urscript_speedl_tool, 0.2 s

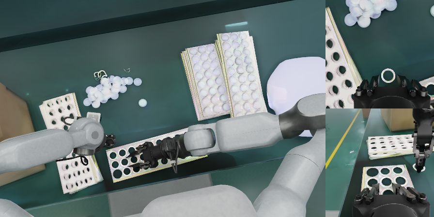R -122 1197 127, -78 61 -17, -22 -1 98, 31. L -209 1196 206, 1 99 15, 100 0 -9, 43. Camera 1208, 0 96 26, 100 0 0

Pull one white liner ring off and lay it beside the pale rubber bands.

speedl(in_tool([0.000, 0.000, 0.000, 0.00, 0.00, 0.00]), a=5) # right
rq_move(166) # right
speedl(in_tool([0.001, 0.004, 0.006, 0.00, 0.00, 0.00]), a=5) # left
rq_move(130) # left
